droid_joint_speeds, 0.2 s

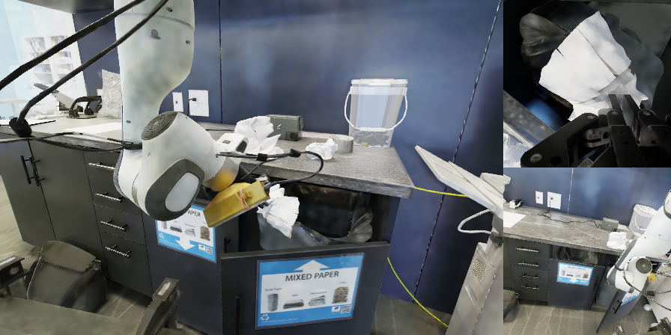R joints -1 58 1 -124 33 232 -49, 591 -134 -67, 62 -41 -67, -5 83 -56, 11. Camera 14 -229 226, 93 20 -32, 22 -98 2

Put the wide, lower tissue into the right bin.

[0.00, -0.01, 0.00, 0.00, 0.02, -0.02, 0.00, 1.00]
